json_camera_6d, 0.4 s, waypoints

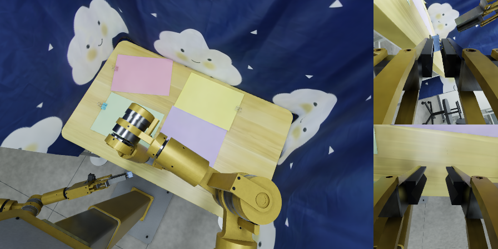R -95 164 762, 14 32 94, 93 27 -24, 28. L -280 230 826, 96 -26 7, 10 9 -99, 11. Camera 893, 1 -24 -97
{"right": {"position": [-0.095, 0.164, 0.762], "rotation": [0.333, -0.906, 0.261, 0.932, 0.274, -0.235], "gripper": 0.028}, "left": {"position": [-0.280, 0.230, 0.826], "rotation": [-0.254, -0.961, -0.113, 0.098, 0.091, -0.991], "gripper": 0.011}}

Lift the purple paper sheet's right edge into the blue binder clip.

{"right": {"position": [-0.063, 0.151, 0.788], "rotation": [-0.247, -0.927, 0.281, 0.964, -0.264, -0.026], "gripper": 0.027}, "left": {"position": [-0.279, 0.229, 0.826], "rotation": [-0.256, -0.960, -0.114, 0.097, 0.091, -0.991], "gripper": 0.005}}
